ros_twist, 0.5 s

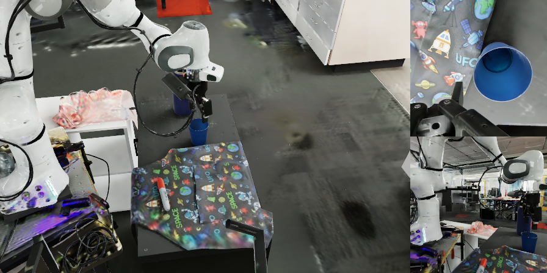R 544 -56 128, 1 -1 -100, 0 100 -1, 88. Camera 32 -977 952, 38 65 -66, 86 -51 -1

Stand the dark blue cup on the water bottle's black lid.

twist: {linear: {x: 0.001, y: 0.001, z: -0.074}, angular: {x: 0.00, y: 0.00, z: 0.00}}
gripper: {position: 0.088}
